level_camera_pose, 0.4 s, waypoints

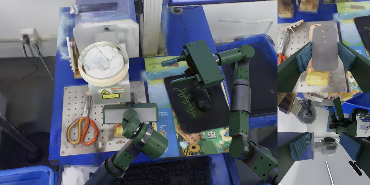R 101 674 456, -94 -4 -33, 33 11 -94, 66. L -28 765 383, -4 80 59, 100 1 5, 52. Camera 839, 0 87 49, 100 0 0
R525669364406496467533511406066 L493691346496580559600501505052

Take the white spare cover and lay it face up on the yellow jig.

L490692340496585552600501505040
